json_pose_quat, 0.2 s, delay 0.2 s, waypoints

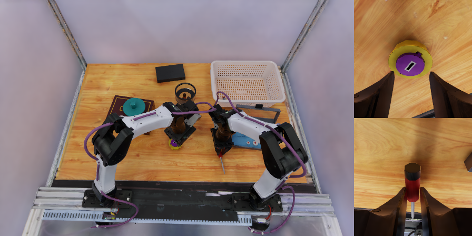R 213 -171 30, 2 4 -100, 13 -99 -3, 18. L 256 27 52, 14 -13 -98, -69 -73 -1, 49. Camera -167 0 976, 50 3 -86, 2 -100 -2
{"right": {"position": [0.213, -0.171, 0.030], "rotation": [0.017, -0.998, -0.066, -0.010], "gripper": 0.018}, "left": {"position": [0.256, 0.027, 0.052], "rotation": [0.033, 0.925, -0.368, 0.091], "gripper": 0.049}}

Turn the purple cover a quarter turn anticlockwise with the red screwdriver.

{"right": {"position": [0.205, -0.177, 0.021], "rotation": [0.000, -0.998, -0.068, 0.010], "gripper": 0.000}, "left": {"position": [0.259, 0.025, 0.056], "rotation": [0.036, 0.925, -0.366, 0.099]}}
